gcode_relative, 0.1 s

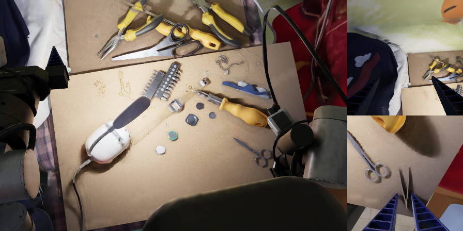R 157 -245 12, 0 1 -100, 30 -95 -1, 28. L 438 222 242, 81 -11 -58, -12 -99 2, 103. Camera 157 16 1033, 15 -3 -99, -20 -98 0

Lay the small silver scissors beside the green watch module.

T1 G91 G1 X0.0 Y-1.2 Z8.0 A-0.2 B0.0 C-0.1 S28.4
